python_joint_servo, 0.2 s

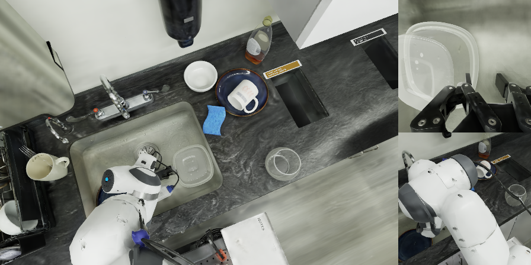R joints 17 38 -13 -125 -44 150 45, 503 -37 -122, -2 -48 -88, -3 88 -48, 45. Camera 359 -116 884, 26 -10 -96, -36 -93 0
arm.servo_j([0.298, 0.668, -0.225, -2.185, -0.777, 2.625, 0.790])
arm.gripper.move(0.045)

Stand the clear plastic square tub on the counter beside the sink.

arm.servo_j([0.324, 0.633, -0.272, -2.237, -0.839, 2.665, 0.841])
